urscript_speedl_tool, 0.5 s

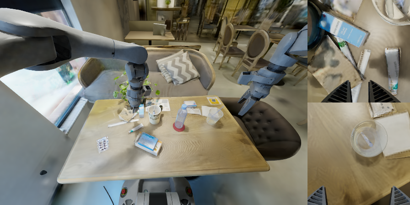R 509 452 416, 0 100 0, 48 0 88, 94. L -139 539 470, -21 96 17, 48 25 -84, 26. Base. Camera 685, 0 70 71, 100 0 0

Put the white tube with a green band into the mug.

speedl(in_tool([0.000, 0.000, 0.000, 0.00, 0.00, 0.00]), a=5) # right
rq_move(52) # right
speedl(in_tool([-0.052, -0.018, 0.049, 0.04, 0.02, -0.73]), a=5) # left
rq_move(198) # left
set_base([0.000, 0.000, 0.000])
